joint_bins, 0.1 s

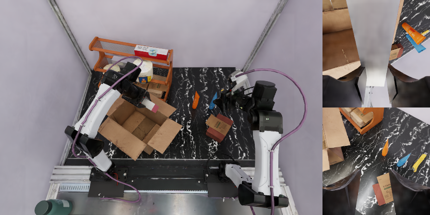R joints -6 59 81 -54 -36 -20, 263 -238 353, 75 52 -42, 57 -82 1, 49. L joints -28 97 112 -85 5 -85, 287 97 277, 27 -23 -93, 77 -52 35, 33. Camera -159 2 975, 51 3 -86, 1 -100 -2

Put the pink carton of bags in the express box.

128 128 128 128 128 128 140 126 130 130 125 127 128 0
